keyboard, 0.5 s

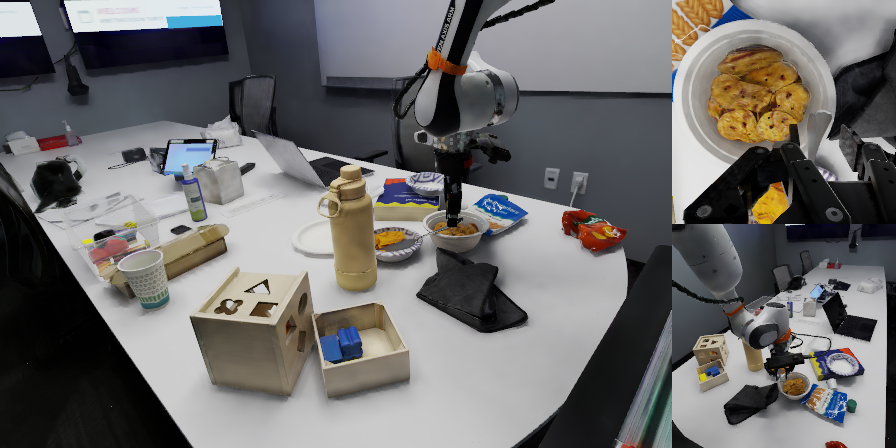R 226 387 789, 0 100 -1, -19 -1 -98, 40. Camera 484, -4 43 90, 99 10 0

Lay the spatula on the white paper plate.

> f7 s1 x40
